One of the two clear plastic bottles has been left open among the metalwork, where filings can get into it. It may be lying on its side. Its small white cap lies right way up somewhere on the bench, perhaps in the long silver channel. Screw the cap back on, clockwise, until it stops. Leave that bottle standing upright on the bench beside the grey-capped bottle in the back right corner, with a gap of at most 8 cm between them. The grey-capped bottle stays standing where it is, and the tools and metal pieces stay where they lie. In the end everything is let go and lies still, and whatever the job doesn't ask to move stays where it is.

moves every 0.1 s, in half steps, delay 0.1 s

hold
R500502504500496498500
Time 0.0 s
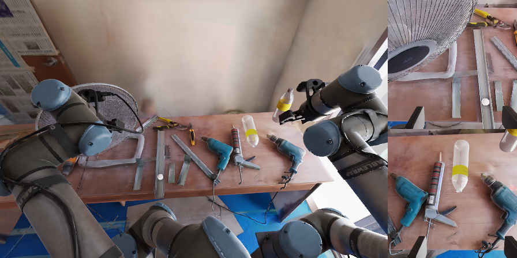C546 R599627383496589546600502505087 L418627373499588548600498507088

R497504508500492496500
R496506514501488494500
R496508518499486494500
R495510524499482492500
R493512527499478490500
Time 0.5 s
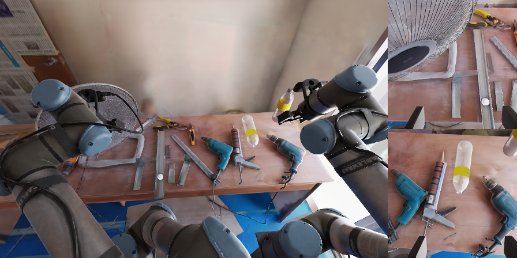C546 R598629386496589545599497515087 L418627373499588548600498507088

R492512531501474488500
R492516535502470486500
R491518539502468484500
R491522541500464484500
R491524543500462482500
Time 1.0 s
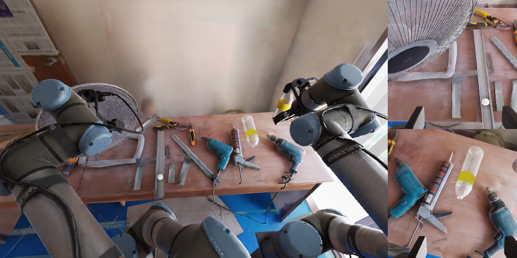C546 R596633394495589545592486538087 L418627373499588548600498507088

R491526545500460482500
R490528547500458482500
R492532547500456480500
R492534549500454480500
R492536551502452480500
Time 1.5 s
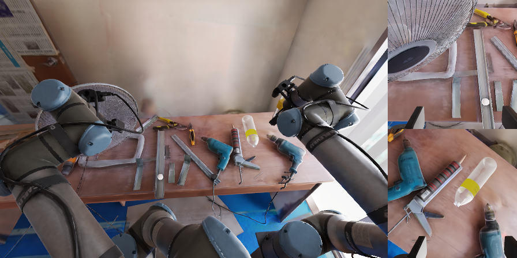C546 R594639405494590543571474566087 L418627373499588548600498507088

R494542552500452480500
R496542552501450478500
R496548552501448478500
R498548552501448478500
R498550552500448480500
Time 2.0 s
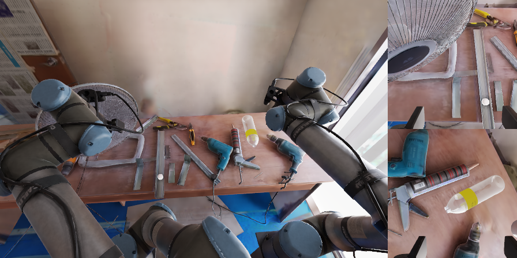C546 R593650417492591540534464587087 L418627373499588548600498507088

R498554548501448478500
R500554550501446478500
R500556546501446478500
R503558545500446480500
R503558545502446482500
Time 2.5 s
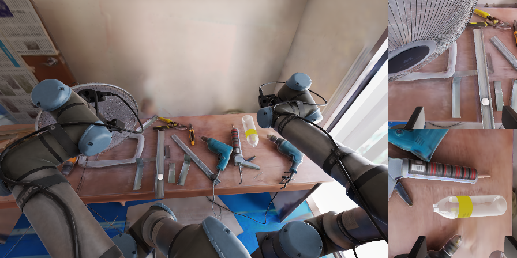C546 R593663427492593537489462592087 L418627373499588548600498507088

R505560543502446482500
R505562539500448480500
R506562535500448480500
R508560535500450482500
R510558533502452484500
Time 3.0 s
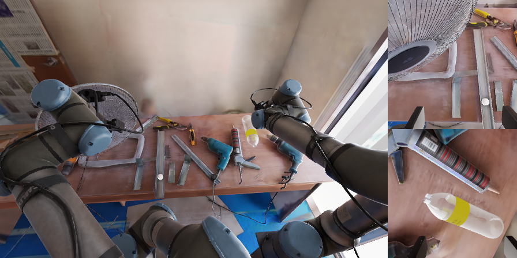C546 R594677436491594534447467578087 L418627373499588548600498507088

R508556531502454484500
R507556527502454484500
R509558523502456484500
R509554523502460486500
R510550519501462488500
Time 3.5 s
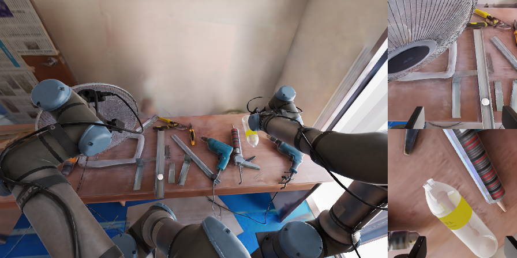C546 R596690442491594532419474553087 L418627373499588548600498507088

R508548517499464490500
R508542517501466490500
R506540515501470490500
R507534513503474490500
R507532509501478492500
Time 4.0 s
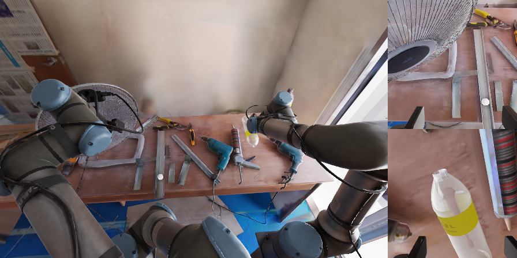C546 R598699446490595530407481530087 L418627373499588548600498507088

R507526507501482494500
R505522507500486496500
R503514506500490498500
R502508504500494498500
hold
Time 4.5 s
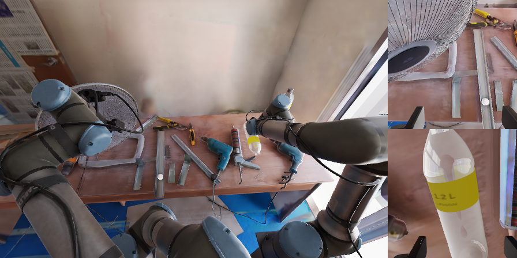C546 R599704447490595529403484520087 L418627373499588548600498507088

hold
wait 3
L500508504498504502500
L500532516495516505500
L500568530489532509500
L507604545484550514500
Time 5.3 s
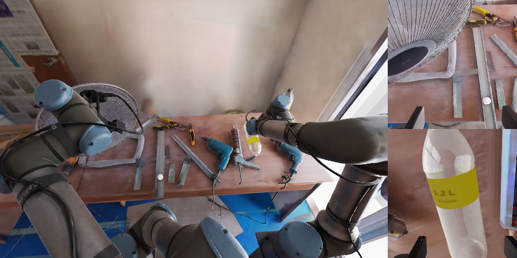C546 R599704447491595529403484520087 L418632376500589545600501498088

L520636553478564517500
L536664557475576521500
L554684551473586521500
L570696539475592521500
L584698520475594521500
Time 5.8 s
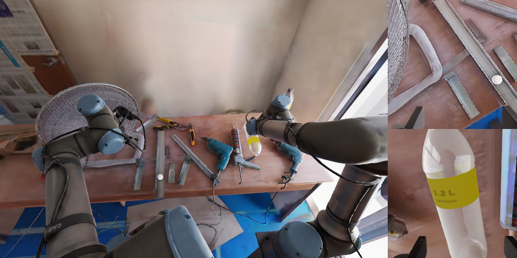C546 R599704447491595529403484520087 L427669387507597525580510441088

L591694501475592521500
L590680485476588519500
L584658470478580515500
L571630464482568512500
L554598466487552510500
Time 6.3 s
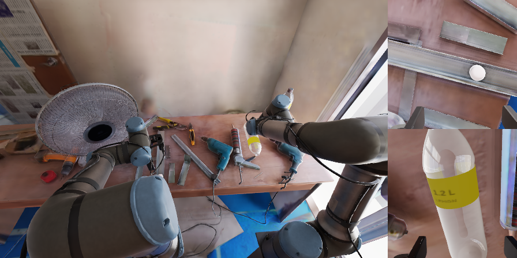C546 R599704447491595529403484520087 L446708384503600504524503403088

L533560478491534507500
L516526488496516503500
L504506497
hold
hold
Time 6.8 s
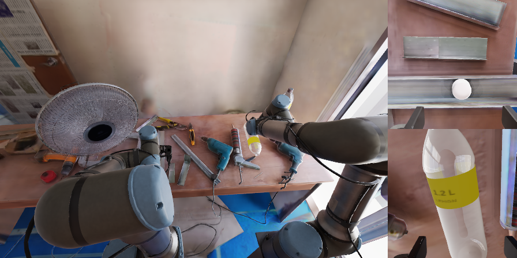C546 R599704447491595529403484520087 L451715381500600500510500400088

hold
R501504494500498500500 L500502500500500500464
R499506490500496498500 L500506500500500500464
R498512480500492498500 L502510500500500500465
R499512474500490498500 L502512498500500500481
R500514470500490498500 L504514498
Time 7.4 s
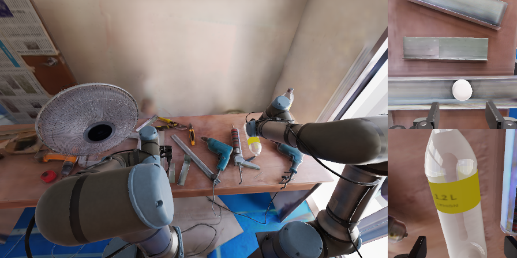C546 R599706444490595529402485516087 L451716381500600500509500400052

R500514470500490498500 L502518496
R499514472502492496500 L504518498
R497514471502490496500 L502518498
R497514471502490496500 L502518498
R500514470500490498500 L500518498
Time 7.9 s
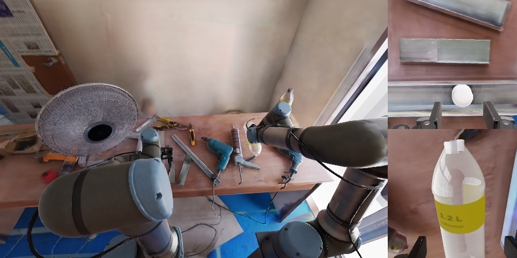C546 R598709438491595529401488508087 L451720381500600500509500400052

R500514470500490498500 L500518498
R497516471500490498500 L500518498
R496520479500492498500 L500518498
R496526485500494498500 L500518500
R497528494 L500516500
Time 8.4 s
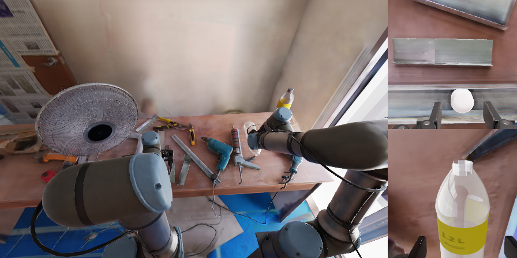C546 R598713433490595529401489502087 L451724381500600500509500400052

R496532500 L500514498
R497532506 L500510498
R497532506 L500508498
R499528506 L500508500
R497524506 L500510500
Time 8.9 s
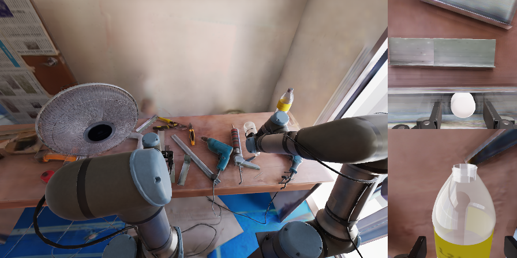C546 R597720434490595529401490501087 L451726381500600500509500400052

R500522504 L500510500
R497518506 L500508498
R500514504 L500506498
R500512504 L500506498
R500506502 L500504498
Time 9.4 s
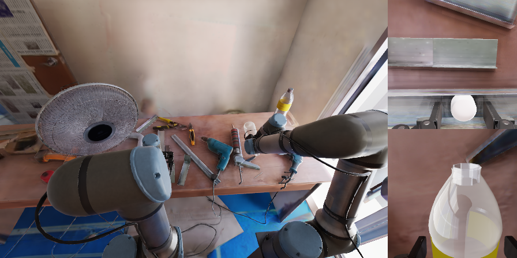C546 R597724435490595529401490501087 L451728381500600500509500400052

hold
R500500498500500500460 L500500500500500500460
R500500498500500500460 L500500500500500500460
R500500498500500500460 L500500500500500500460
R500500500500500500460 L500500500500500500464
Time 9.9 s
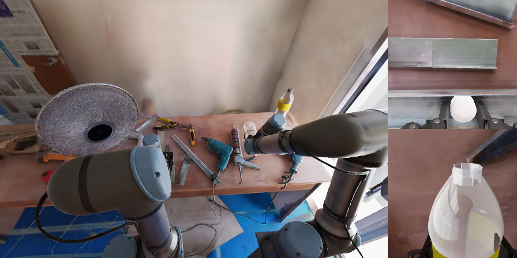C546 R597724435490595529401490501068 L451728381500600500509500400029

R500500500500500500460 L500500500500500500471
R500500500500500500460 L500500500500500500471
L500500500500500500471
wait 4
R500496500 L500496500
R500492500 L500492500
R500484500 L500486500
R500480500 L500482502
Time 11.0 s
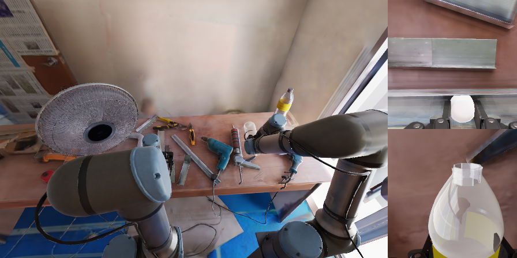C546 R597723435490595529401490501068 L452727380500600500509500400029

R500476502 L500480502
R500478502 L500480500
R500476502 L500476500
R500476502 L500472500
R500472502 L500470502
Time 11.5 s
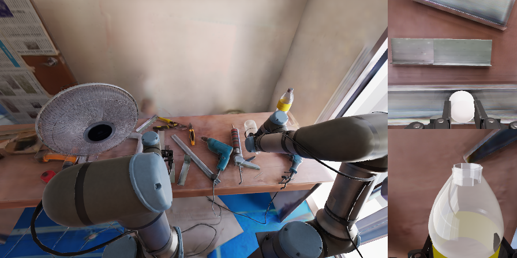C546 R597718435490595529401490501068 L452722380500600500509500400029

R500470502 L500470502
R500468502 L500470502
R500470502 L500470500
R500474502 L500474500
R500480502 L500478500
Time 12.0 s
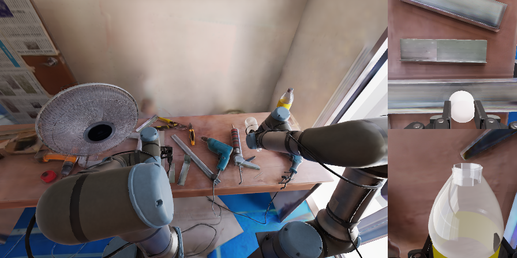C546 R597712435490595529401490501068 L452716380500600500509500400029

R500488502 L500488502
R500494502 L500494502
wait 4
L503496504
L514482520500504500490
L529460540500510500490
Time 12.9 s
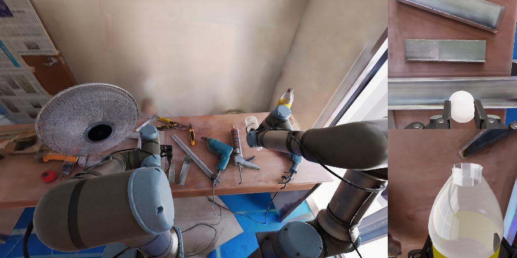C546 R597710435490595529401490501068 L452713382500600500509500400029

L547436558500516500490
L564414568500520500490
L584394574500524500490
L602376575500526500490
L621362567500530500490
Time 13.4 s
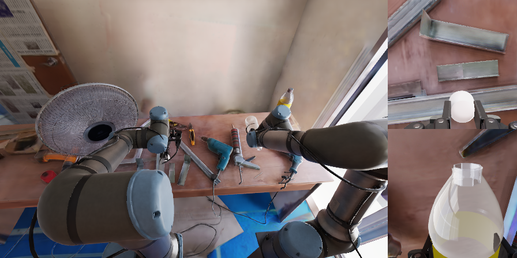C546 R597710435490595529401490501068 L465696395500600500495500400029

L635350552500532500490
L647342536500532500490
L651336514500532500490
L650338492500532500490
L642342473500532500490
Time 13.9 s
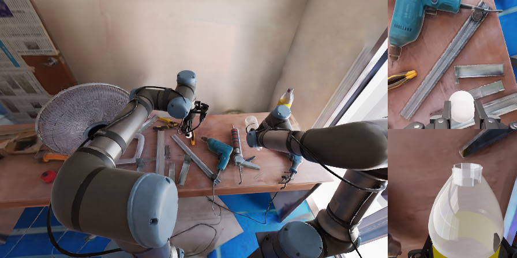C546 R597710435490595529401490501068 L501657404500600500468500405029

L630354457500530500490
L615366447500526500490
L597386443500524500490
L577408447500518500490
L554432456500514500490
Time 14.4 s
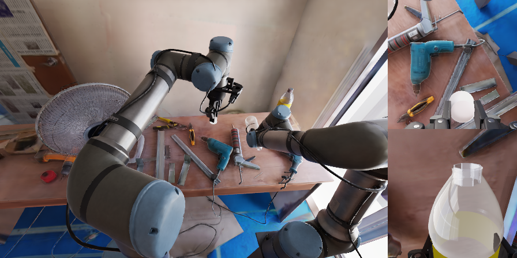C546 R597710435490595529401490501068 L526627393500600500449500414029

L532458472500508500490
L514482488
L504498497
hold
hold
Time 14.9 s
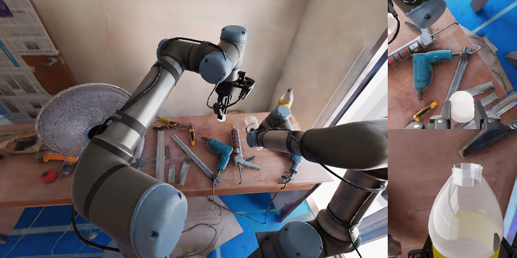C546 R597710435490595529401490501068 L530622389500600500446500416029

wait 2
R496498500502504502490
R490494501501506506490
R482492500503512508490
R476490499503514512490
R472486499504518515490
R468484498504520517490
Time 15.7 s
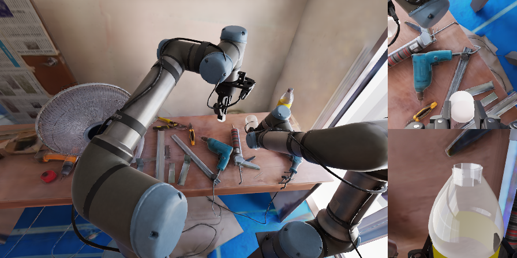C546 R593708435486594532402482509068 L530622389500600500446500416029

R462480497504522519490
R458478497503526523490
R454474495503528525490
R452472494503530529490
R449468492502530530490
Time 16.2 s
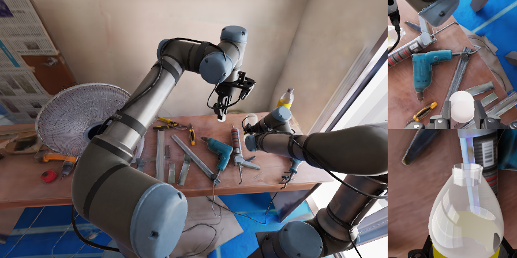C546 R583702435478589539410465528068 L530622389500600500446500416029

R447466490502532532490
R443464487500532534490
R441462485497532538490
R440460483495532540490
R440458479495532542490
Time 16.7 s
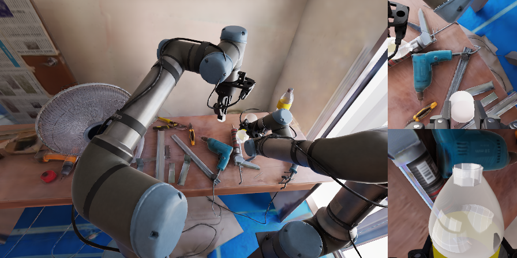C546 R571694432464581546434443548068 L530622389500600500446500416029

R438456477493532541490
R441456473491532543490
R439454469489530545490
R442454467486528547490
R442452463484526546490
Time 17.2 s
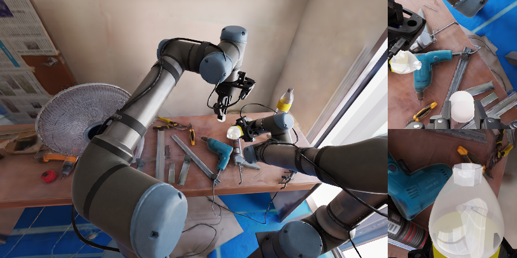C546 R557683426450570551470430565068 L530622389500600500446500416029

R446452461482524546490
R449452458482522546490
R451452456480522546490
R451454454479520544490
R453454452477518544490
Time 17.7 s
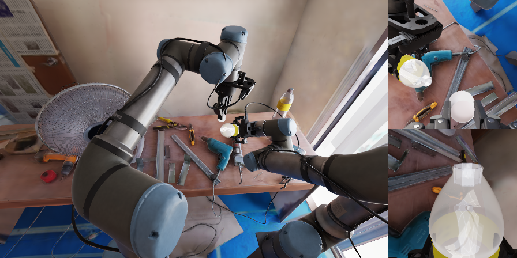C546 R545672417436556552508437577068 L530622389500600500446500416029

R457458453477514542490
R462458451475512541490
R464460449475510539490
R468462450473508537490
R470466450476508533490
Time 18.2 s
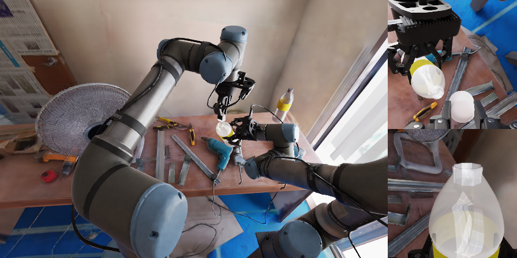C546 R536662406425544550533460585068 L530622389500600500446500416029

R475468453476506531490
R475470455476504529490
R481472457477502525490
R483476460479502524490
R486478464482502520490
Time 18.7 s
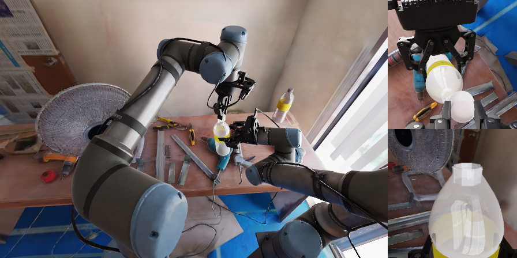C546 R531655396418535545543485589068 L530622389500600500446500416029

R488484468484502518490
R489486473486500514490
R493490477488500513490
R494492483491500509490
R497496490495500505490
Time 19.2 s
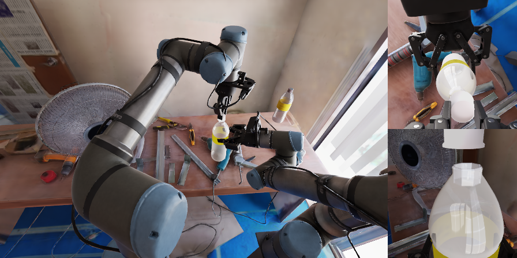C546 R529651391415530543544498590068 L530622389500600500446500416029

R499500494
hold
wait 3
L500502500
L502504500
L504508498
